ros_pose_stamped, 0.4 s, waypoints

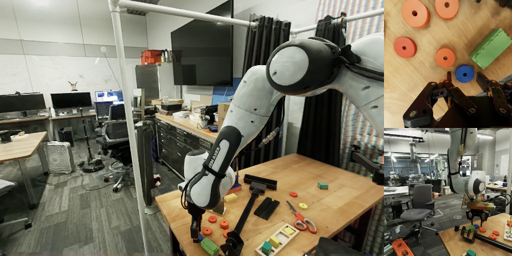R 565 22 18, -1 -1 -100, -57 82 0, 48. Camera 142 460 603, 69 -68 -24, -71 -71 -2
pose: {position: {x: 0.5648, y: 0.0217, z: 0.0181}, orientation: {x: 0.301, y: -0.954, z: 0.004, w: 0.007}}
gripper: {position: 0.0482}

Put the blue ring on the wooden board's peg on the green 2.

pose: {position: {x: 0.5647, y: 0.0239, z: 0.0151}, orientation: {x: 0.300, y: -0.954, z: -0.002, w: -0.001}}
gripper: {position: 0.0489}
